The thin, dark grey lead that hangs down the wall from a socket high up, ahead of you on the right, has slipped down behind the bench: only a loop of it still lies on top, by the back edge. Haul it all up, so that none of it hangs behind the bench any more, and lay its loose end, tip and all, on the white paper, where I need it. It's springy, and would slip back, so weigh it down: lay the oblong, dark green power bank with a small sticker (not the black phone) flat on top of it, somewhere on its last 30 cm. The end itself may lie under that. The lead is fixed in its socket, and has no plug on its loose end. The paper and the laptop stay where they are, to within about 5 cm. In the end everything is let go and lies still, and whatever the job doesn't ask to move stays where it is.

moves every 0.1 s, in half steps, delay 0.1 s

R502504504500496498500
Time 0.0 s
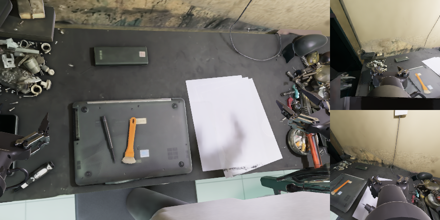C570 R627652304466557575591501540090e664584158 L467655285513559580599501484089e482608142

R506508510498494496500
R516516522496486488494
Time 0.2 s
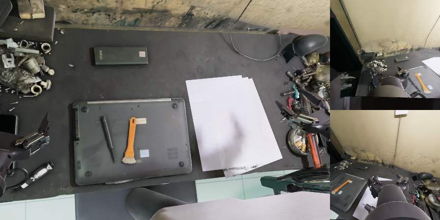C570 R627653304466558574591500542090e665584159 L467655285513559580599501484089e482608142

R518522532494478484494
R526528544494472480490
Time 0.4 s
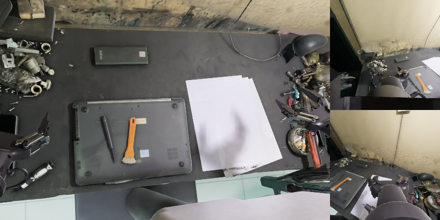C570 R629655306464562570587497548086e671585165 L467655285513559580599501484089e482608142

R528530550494468478493
R530532552492466476490e587474615
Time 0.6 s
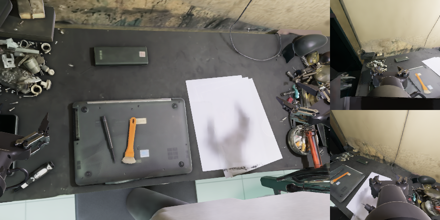C570 R630658309461565566583494555082e677585172 L467655285513559580599501484089e482608142

R530532552492466476493e579466618
R528534550492466476491
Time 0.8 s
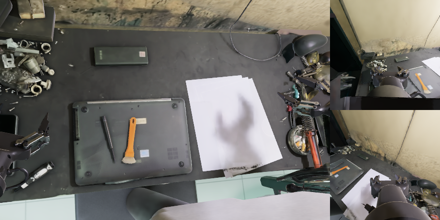C570 R634662315459571558573488567075e686582185 L467655285513559580599501484089e482608142

R528536548492468476494
R528534550492468476490
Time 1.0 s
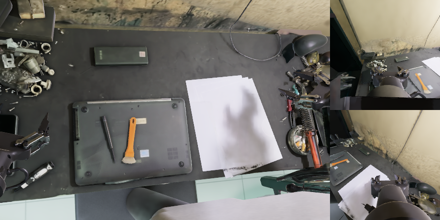C570 R636665318459575552567486573071e691579194 L467655285513559580599501484089e482608142

R528532552492466476493
R528532552492466476490
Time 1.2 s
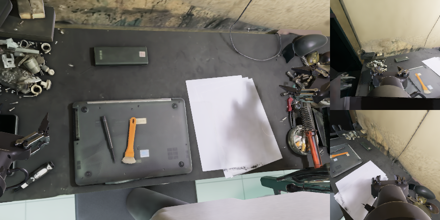C570 R639669323459579545557483580066e695576205 L467655285513559580599501484089e482608142

R528534552492466476494
R528536550492468478491
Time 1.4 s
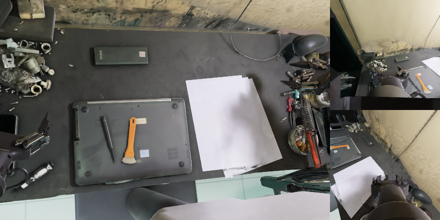C570 R643673328461585537543481588059e697572219 L467655285513559580599501484089e482608142

R528536550492468478493
R530538546492468476490
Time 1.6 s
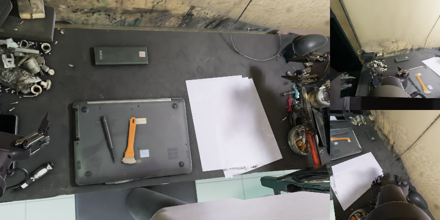C570 R645675332463587532534481592056e698569228 L467655285513559580599501484089e482608142

R530538546490466476493
R528538546490466476490
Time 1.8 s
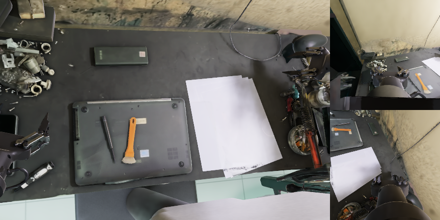C570 R648678337467591526522481596050e697566239 L467655285513559580599501484089e482608142

R530536550492468474493
R528538546490468476491
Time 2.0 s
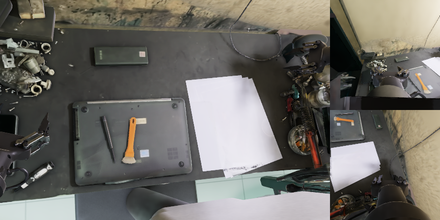C570 R651682341472594520510482598045e694563250 L467655285513559580599501484089e482608142

R528538546490468476494
R528542544490468476492
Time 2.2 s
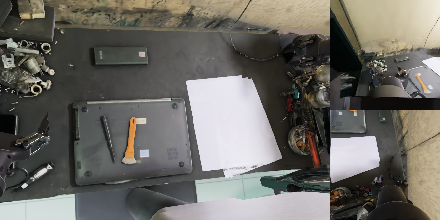C570 R654686347479597512494486599038e689560263 L467655285513559580599501484089e482608142

R522544540490468478494
R514548532492472480495
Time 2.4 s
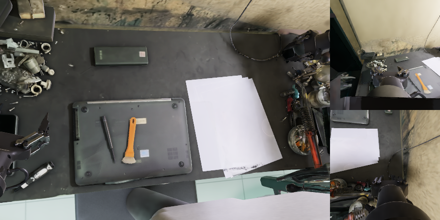C570 R656689350483598509485489598035e685560270 L467655285513559580599501484089e482608142

R508546524494478482500
R504540514494482486500
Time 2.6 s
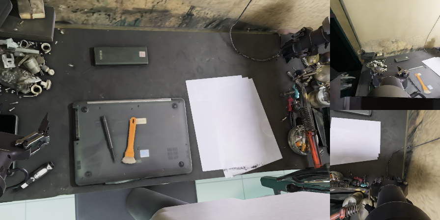C570 R658694354490599505474493596032e679561279 L467655285513559580599501484089e482608142

R502534510496486490500
R500528508498490492500
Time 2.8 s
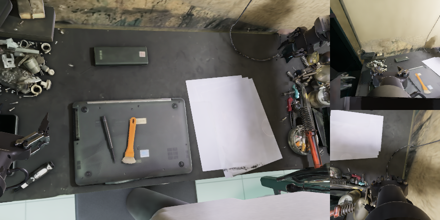C570 R658697355493600503470495595032e677562282 L467655285513559580599501484089e482608142

R500524504498492494500
R500520504498492496500
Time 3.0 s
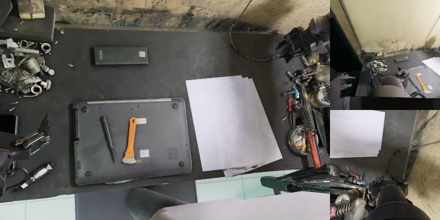C570 R658699355495600502468496594032e675563284 L467655285513559580599501484089e482608142

R500518504498494496500
R500514502498496496500
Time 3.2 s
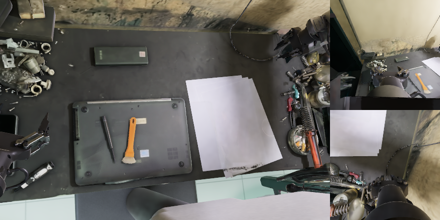C570 R658701356497600501465497594032e673564286 L467655285513559580599501484089e482608142

R500512502498496496500
R502514502498494496500
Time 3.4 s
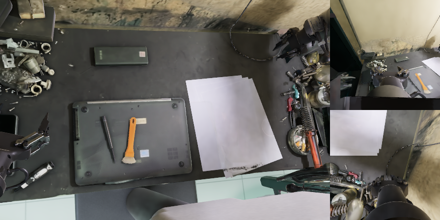C570 R658702356498600501464498593032e672564288 L467655285513559580599501484089e482608142

R502514502498494496500
R500508500
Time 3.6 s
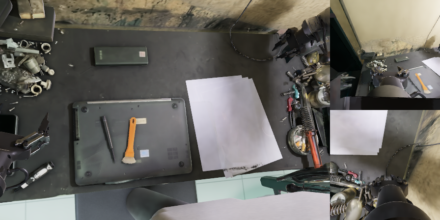C570 R658703356499600500462499593032e671565288 L467655285513559580599501484089e482608142

hold
hold
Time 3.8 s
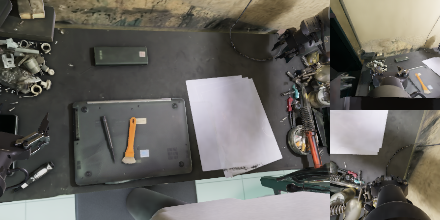C570 R658704356499600500462500592032e670565289 L467655285513559580599501484089e482608142

hold
R502508498
R502512498500496500500
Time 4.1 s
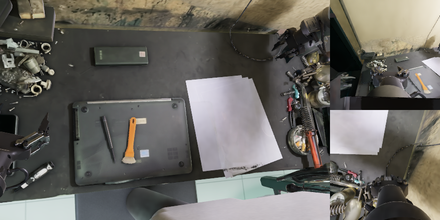C570 R658704356499600500462500592032e670565289 L467655285513559580599501484089e482608142

R502512496
R502512496500496500492
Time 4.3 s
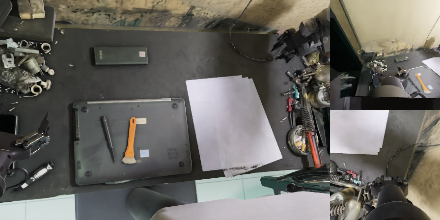C570 R658705356499600500460500592032e670566289 L467655285513559580599501484089e482608142

R502514496500496500492
R502512496500496500495
